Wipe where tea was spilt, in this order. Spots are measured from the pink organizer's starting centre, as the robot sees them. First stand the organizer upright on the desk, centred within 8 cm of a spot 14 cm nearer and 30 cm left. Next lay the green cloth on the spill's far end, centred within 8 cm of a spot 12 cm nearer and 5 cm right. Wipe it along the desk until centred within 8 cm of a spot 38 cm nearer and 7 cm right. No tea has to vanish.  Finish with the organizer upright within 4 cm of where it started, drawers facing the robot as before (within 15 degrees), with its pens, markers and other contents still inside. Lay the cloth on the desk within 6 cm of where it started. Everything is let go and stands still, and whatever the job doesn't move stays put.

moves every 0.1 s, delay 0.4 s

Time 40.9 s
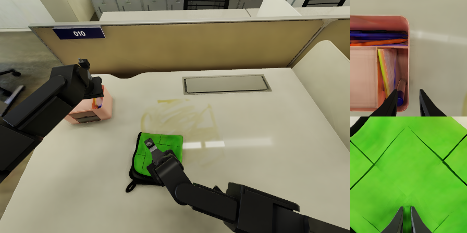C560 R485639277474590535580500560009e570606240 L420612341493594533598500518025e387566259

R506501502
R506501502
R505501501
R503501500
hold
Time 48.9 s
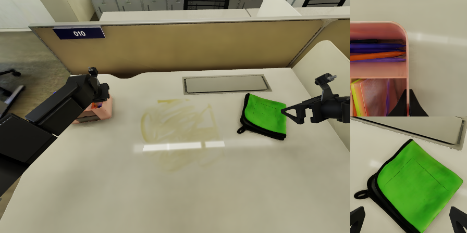C560 R611603318478579557594500535099e646535223 L419626347495594533599500517002e392569262

R501495499 L500486505503501501498
R500496499 L499487505504501501498
L500487506504501501498
L499487505503501501498
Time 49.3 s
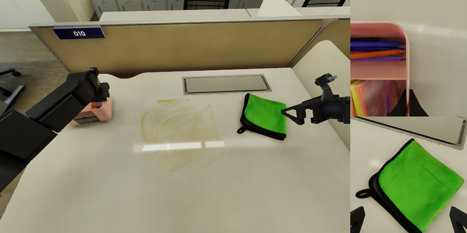C560 R611603318478579557594500535099e646535223 L419626345494597525598501518002e392568264

L499487505503501501498
L498489505503501501498
L497492504
L497495502
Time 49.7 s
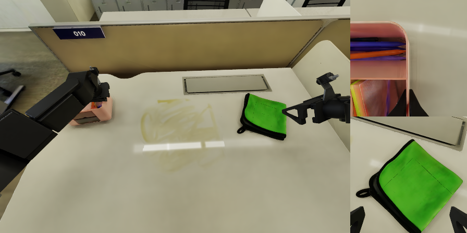C560 R611602318478579557593500536099e646534223 L420625346494596526598501518002e392568264

L499497501
L500498501
hold
hold
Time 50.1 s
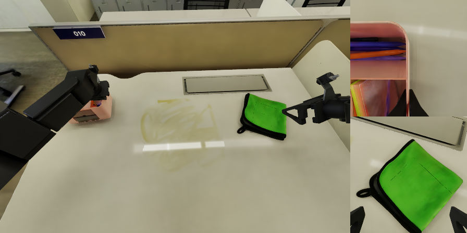C560 R611602318478579557593500536099e646533223 L419623346494596528599502517002e392567264

hold
L511499505
L522499510
L542501518
L556506520
L559510519498501498498
L553509519
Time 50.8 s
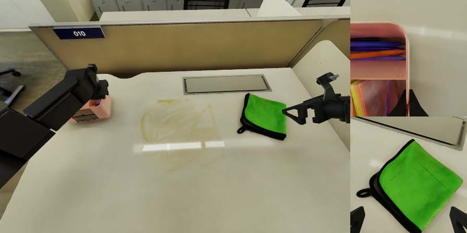C560 R611602318478579557593500536099e646533223 L419621348491595529598503519002e394568267

L549507519
L548506519e538498533
L549507519e540496532
L551507520
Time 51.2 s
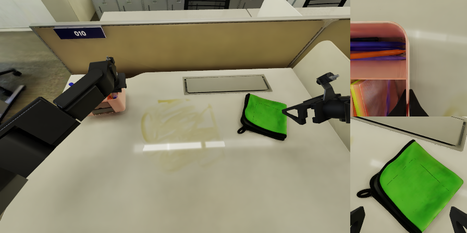C560 R611602318478579557593500536099e646533223 L442620357494595531599501517002e406570278

L555508519497500499498
L553508518
L549508519
L548508519
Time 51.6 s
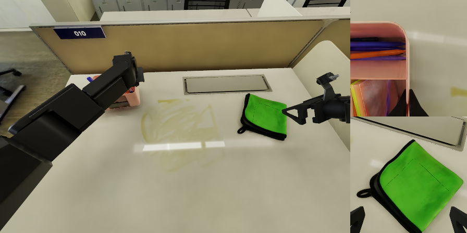C560 R611602318478579557593500536099e646533223 L459620365493595531598501518002e420570289

L548511517
L548513516
L537514510497499501498
L525512505496499501498
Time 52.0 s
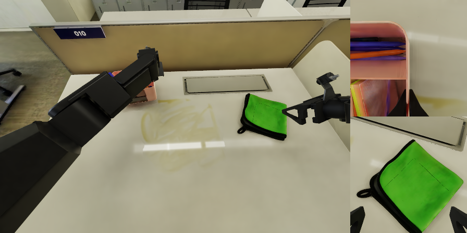C560 R611602318478579557593500536099e646533223 L479621373494595531598500519002e439568298

L510511500496499500498
L500507498497498500498
L499505498
L501504498
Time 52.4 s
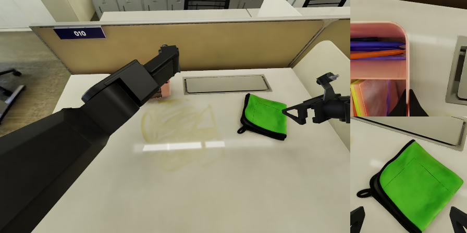C560 R611602318478579557593500536099e646533223 L496623379494595531599501516002e456563303

L501504497
L502503498
L502503498
L501502499
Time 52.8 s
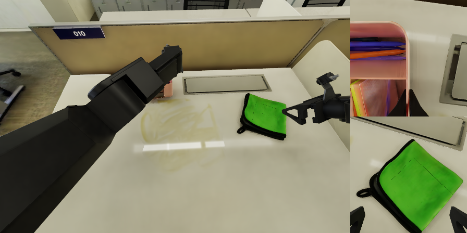C560 R611602318478579557593500536099e646533223 L495624379494595529598501517002e459562304

hold
hold
L501503500502500500498
L502507500503500500498
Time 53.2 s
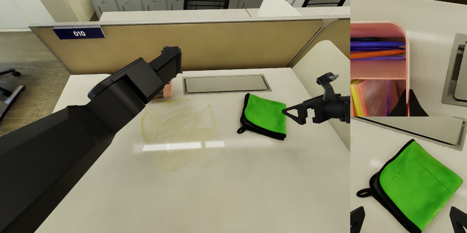C560 R611602318478579557593500536099e646533223 L495625379494596528598501518002e459562304

L501512497502500499498
L502516494501500498498
L502512494
L501509494
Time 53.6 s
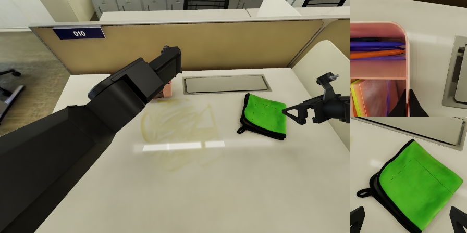C560 R611602318478579557593500536099e646533223 L494624381493595532598501518002e459563303

L502509494498500499514
L502509493498501499514
L501509493498500500511
L501506495
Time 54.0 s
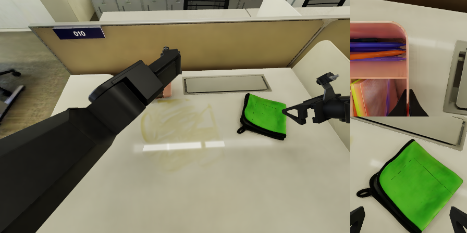C560 R611602318478579557593500536099e646533223 L494626381493594534598500519002e459564303

L501506495
L501505496
L502492494
L502479491
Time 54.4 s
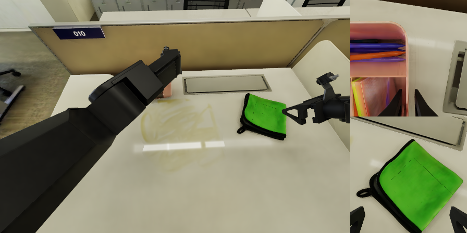C560 R611602318478579557593500536099e646533223 L494626381494594534598500519014e459564303

L506466492503503500507
L500462493503502500507
L500464488506504500516
L500466485508506501513
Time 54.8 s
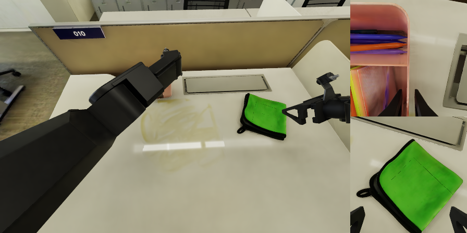C560 R611602318478579557593500536099e646533223 L496625377495595530598499520014e457565302

L494473473512510501527
L488477465517512501521
L486480456518514500533
L488478455519515500523e446509473
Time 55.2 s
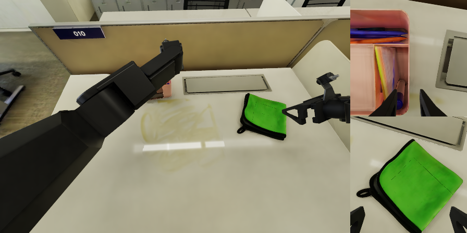C560 R611602318478579557593500536099e646533223 L495611372495594535598499518031e447567300

L492475458518515500530e453504476
L492476459516514501520
L495484468512510500518
L498491474507508500509
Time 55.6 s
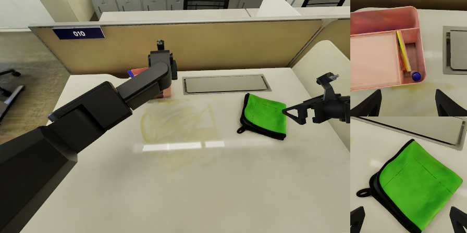C560 R611602318478579557593500536099e646533223 L488604359500582557600498503072e429572292

L499493488504504500505
L500497494
L501500497
L501500498
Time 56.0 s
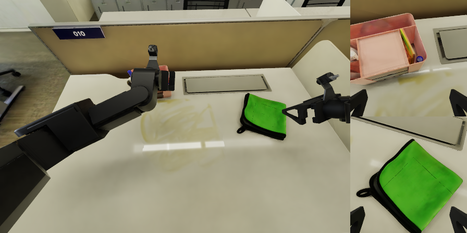C560 R611602318478579557593500536099e646533223 L484597347508571570599499490098e417573284

L501501498
hold
hold
hold
hold
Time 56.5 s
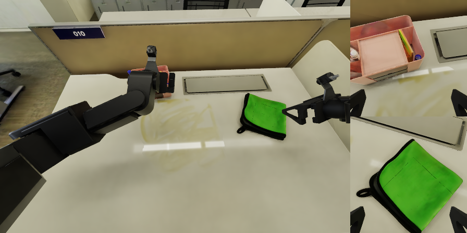C560 R611602318478579557593500536099e646533223 L484596346509570571599498489099e415574283

hold
hold
hold
hold
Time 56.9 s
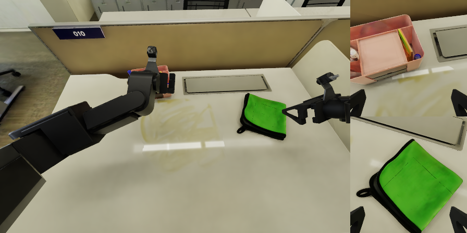C560 R611602318478579557593500536099e646533223 L484596346509570570599499488099e415574283

hold
hold
hold
hold
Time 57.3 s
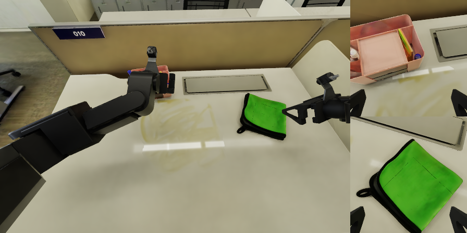C560 R611602318478579557593500536099e646533223 L484596346509570570599499488099e415574283

hold
hold
hold
hold
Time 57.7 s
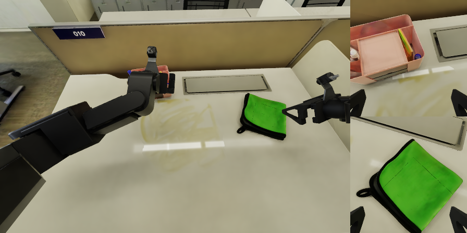C560 R611602318478579557593500536099e646533223 L484596346509570571599499488099e415574283

hold
hold
hold
hold
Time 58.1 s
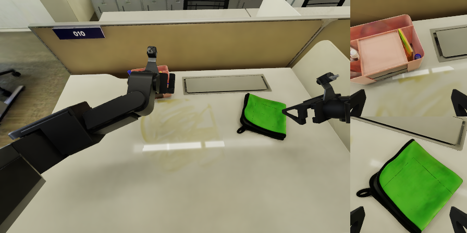C560 R611602318478579557593500536099e646533223 L484596346509570571599499488099e415574283

done
